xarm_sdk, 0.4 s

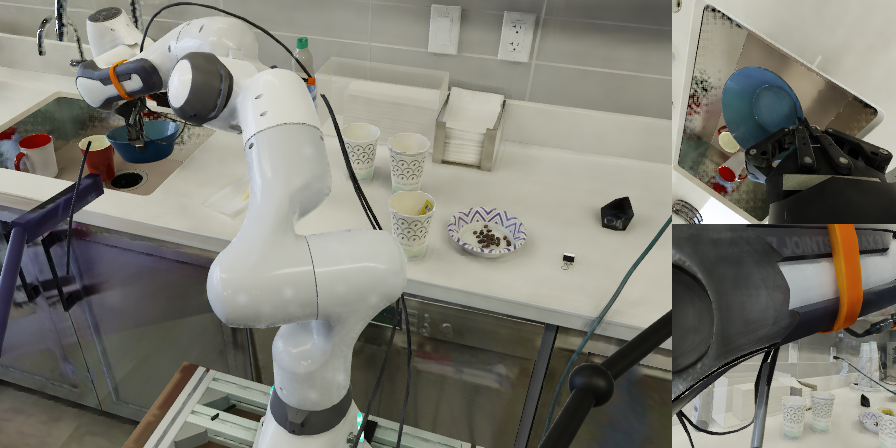R 529 632 50, 21 11 -97, -84 -49 -24, 4. Camera -589 -246 790, 76 27 -58, 33 -94 -1
arm.set_servo_cartesian([528.9, 631.6, 49.8, -166.4, -0.8, -59.9])
arm.set_gripper_position(42)

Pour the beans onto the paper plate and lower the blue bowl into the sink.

arm.set_servo_cartesian([533.1, 636.0, -9.6, -166.0, -0.2, -59.5])
arm.set_gripper_position(0)
